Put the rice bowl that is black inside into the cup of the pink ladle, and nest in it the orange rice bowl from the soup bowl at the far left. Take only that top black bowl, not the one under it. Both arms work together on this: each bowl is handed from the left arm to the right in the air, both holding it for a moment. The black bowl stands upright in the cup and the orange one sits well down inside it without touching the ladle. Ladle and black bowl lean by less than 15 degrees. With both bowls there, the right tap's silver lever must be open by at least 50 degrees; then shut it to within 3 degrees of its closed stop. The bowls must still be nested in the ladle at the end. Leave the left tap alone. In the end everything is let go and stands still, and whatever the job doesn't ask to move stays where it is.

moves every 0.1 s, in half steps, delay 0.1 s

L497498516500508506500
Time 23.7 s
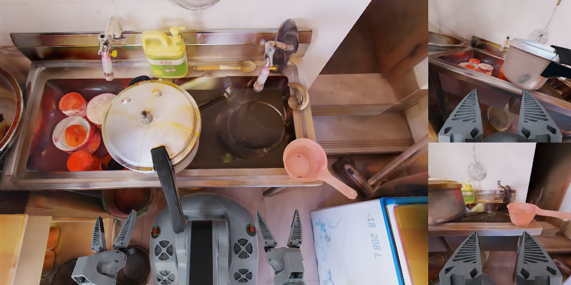C572 R552712260500536593600500500119e532669098 L419713258496537593595471516119e440671096

L492498534497514514500
L490490564497522522491e392600563
L487484585498530526491e360614597
L479484611496534532487
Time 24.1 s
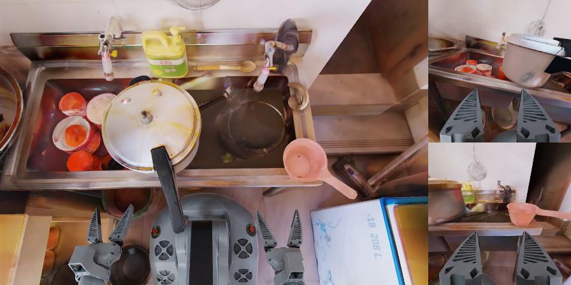C572 R552712260500536593600500500119e532669098 L415714265501541591598483506111e427683106

L470486626494534536491
L456486636492532538484
L445492637488528537489
L436502632484526537482
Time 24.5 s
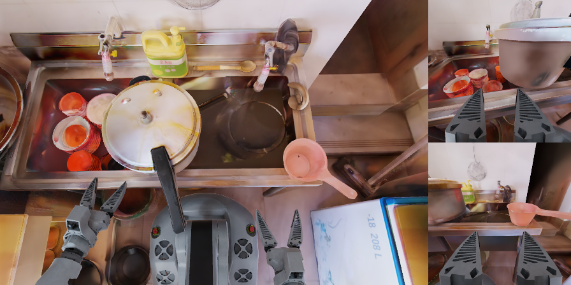C572 R552712260500536593600500500119e532669098 L409715289512549586598506484089e394696138

L430510626480526539488e353386669
L425520610473528540481e374348654
L420522597471530542487
L429516576474528536486
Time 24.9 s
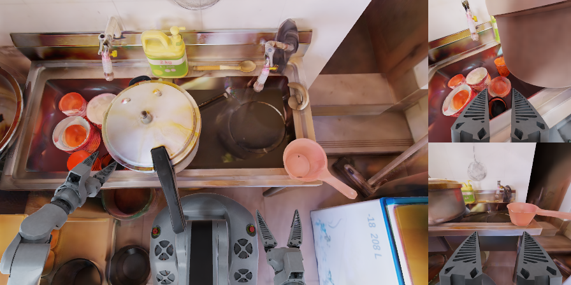C572 R552712260500536593600500500119e532669098 L400724310515568572588523459062e369676171

L432502562478524533492
L443496551482524529489
L451486551486522525493
L463492546485524523489
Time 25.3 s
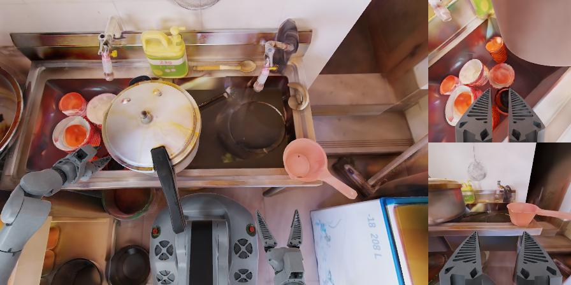C572 R552712260500536593600500500119e532669098 L391735317512585552572529436044e364653194

L473498542483528523492
L479510541480534525500
L486526535474538524500
L494540530475538522500
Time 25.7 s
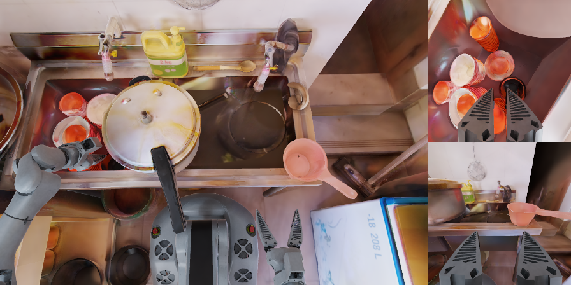C572 R552712260500536593600500500119e532669098 L384744320504594533550526417033e369647211

L500548526477538523500
L505550516485526515500
L509544515492514507500e539492545
L504528506496506504500e520488525
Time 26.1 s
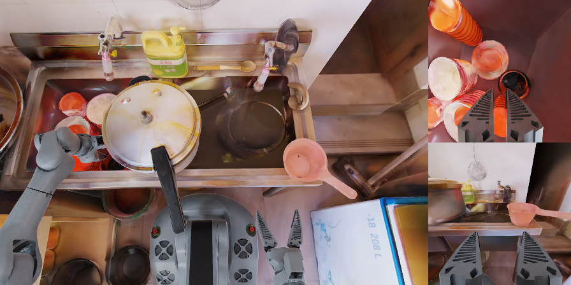C572 R552712260500536593600500500119e532669098 L383756322496598517527517405033e380647226

L503492518
L501492510
L502498502
L500498502
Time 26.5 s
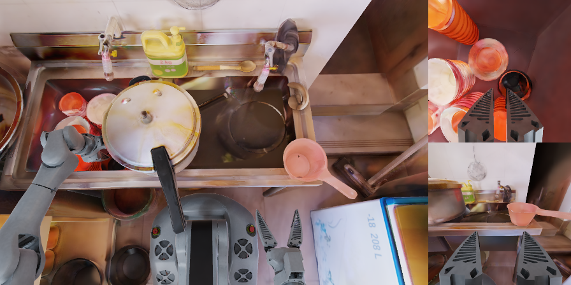C572 R552712260500536593600500500119e532669098 L384757323496599517526517405033e383646229

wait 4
L502516508
L503534514
L507548510
L506556504
L504552500
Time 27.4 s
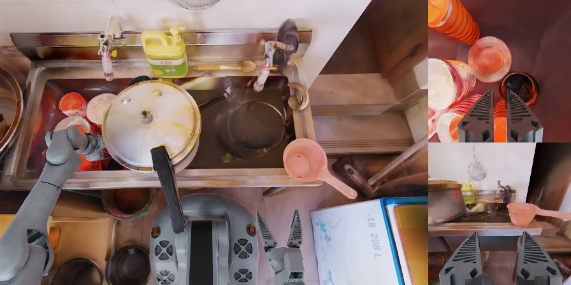C572 R552712260500536593600500500119e532669098 L383763326496598517526518405033e386648231

L504544498
L504528496
L504514496
L502506496500500500467e502488504
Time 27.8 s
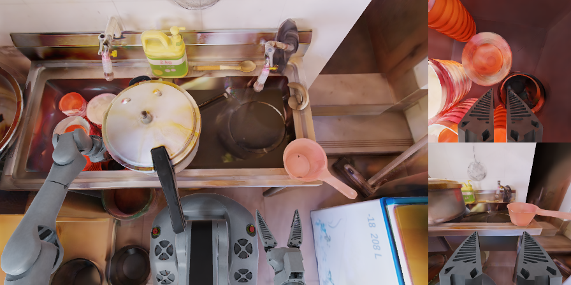C572 R552712260500536593600500500119e532669098 L384770326496598517526518405033e390651234

L502504496500500500467e502486504
L496490506502498500487
L500496504500500500488
L498504496498500500489
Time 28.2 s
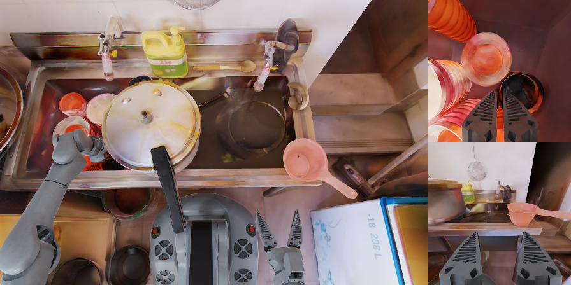C572 R552712260500536593600500500119e532669098 L384770326496598517526518405012e390649234

L498504496
L500502496
hold
hold
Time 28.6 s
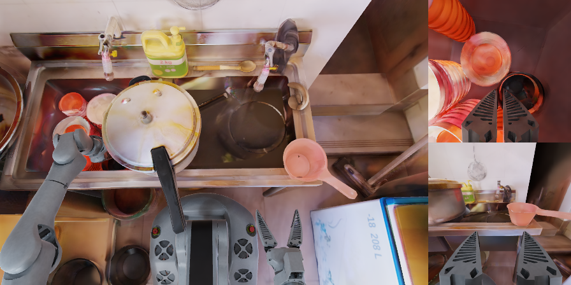C572 R552712260500536593600500500119e532669098 L384770326496598517525517405012e390649234

hold
hold
hold
hold
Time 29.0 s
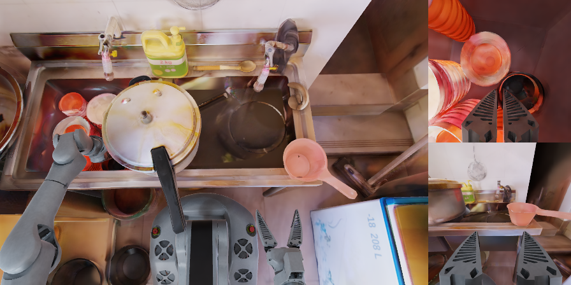C572 R552712260500536593600500500119e532669098 L384770326496598517526517405012e390649234

L500486500
L500472498
L500460498
L498454498
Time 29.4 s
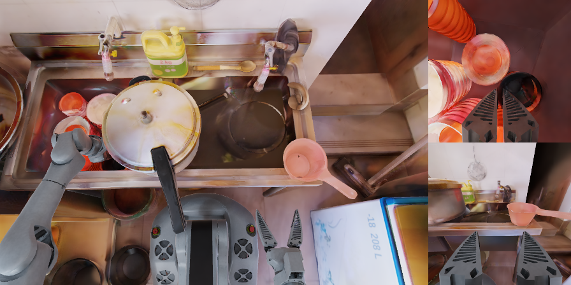C572 R552712260500536593600500500119e532669098 L384767325496599517526517405011e388648233

L498470502502500500491
L496488504502500500492
L498496504500500500493
L498496504500500500493
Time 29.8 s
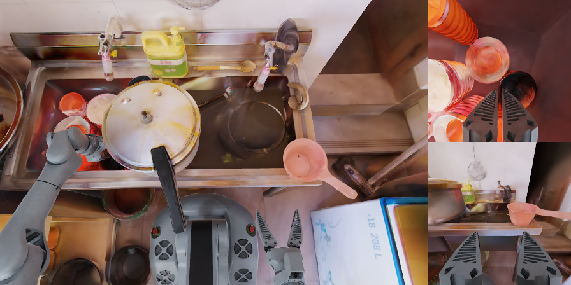C572 R552712260500536593600500500119e532669098 L384763325496599517526517405008e386646232

L500496504
L500498504
L500498504
hold
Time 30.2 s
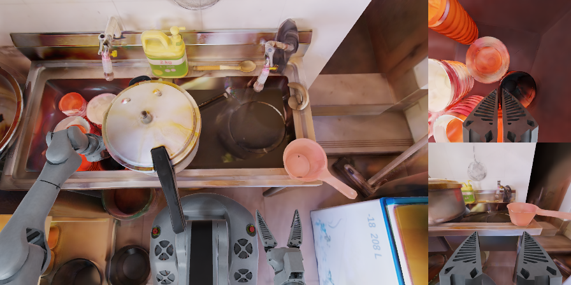C572 R552712260500536593600500500119e532669098 L384763325497599516526517405008e386646232

hold
hold
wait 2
R498482494504492504495 L500480498
R497464486509484511495 L500462498
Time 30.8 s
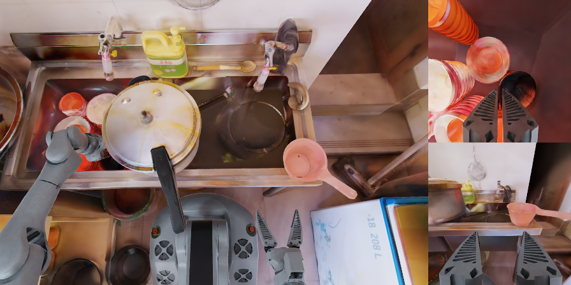C572 R552712260499536593600500501117e533669098 L384762325497599517526517405008e386645232

R487436487513474515485 L498446498
R477420491513468519488e554516501 L498438496502500500495
R455402519513466517481e591560526 L496428500502496498500
R437394542511462515486 L490420503504494496500e481452487
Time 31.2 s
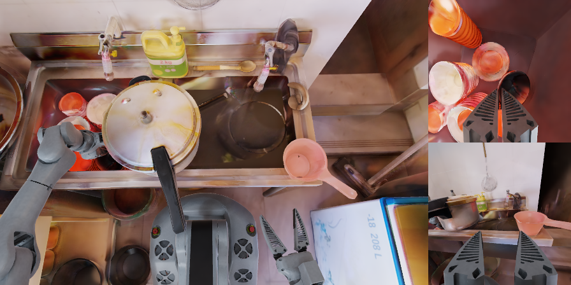C572 R549698259478527594597511520097e540672100 L385751325497598517525517405005e382640229

R424398559509466511482 L475398512513486485496e460444463
R422408569506472504489 L460370524524476475496
R430420570504480500486e636592665 L447372519526468468496
R436428568504484496492e625558674 L447384511526466464496
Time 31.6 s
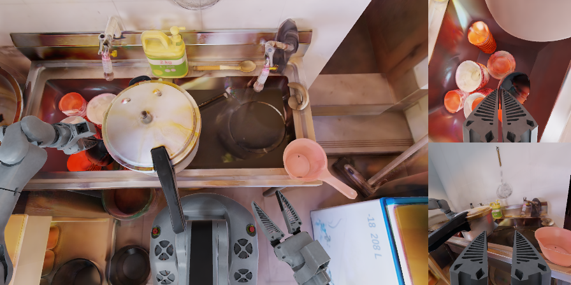C572 R535680270457521588590518540072e564693121 L381729328508596529539523411005e374631221

R444442563500488494489 L449392509526464464496
R450446561500490494493 L457398507524464463496
R448446563500490494489 L469398510522466461496
R450446565500492494492 L477396511522466461496
